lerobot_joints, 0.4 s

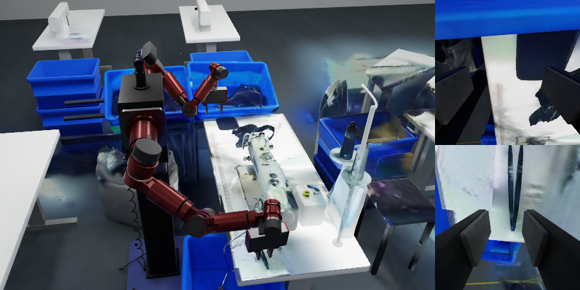R joints 157 -54 70 42 -141 109 -110, 426 -617 58, -1 10 -99, 99 11 0, 36. L joints -128 -117 79 -107 41 137 -67, 373 429 104, -1 -2 -100, 100 2 -1, 78. Camera 116 -1555 1228, 11 82 -56, 99 -14 0
{"right_j1.pos": 157.5, "right_j2.pos": -54.5, "right_j3.pos": 70.0, "right_j4.pos": 41.7, "right_j5.pos": -140.9, "right_j6.pos": 109.0, "right_j7.pos": -109.8, "right_grip.pos": 46, "left_j1.pos": -128.5, "left_j2.pos": -117.0, "left_j3.pos": 78.9, "left_j4.pos": -106.9, "left_j5.pos": 41.2, "left_j6.pos": 136.9, "left_j7.pos": -66.7, "left_grip.pos": 100}

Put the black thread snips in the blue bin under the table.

{"right_j1.pos": 156.5, "right_j2.pos": -55.8, "right_j3.pos": 70.0, "right_j4.pos": 38.8, "right_j5.pos": -141.7, "right_j6.pos": 105.5, "right_j7.pos": -110.7, "right_grip.pos": 44, "left_j1.pos": -128.5, "left_j2.pos": -117.0, "left_j3.pos": 78.9, "left_j4.pos": -106.9, "left_j5.pos": 41.2, "left_j6.pos": 136.9, "left_j7.pos": -66.7, "left_grip.pos": 100}
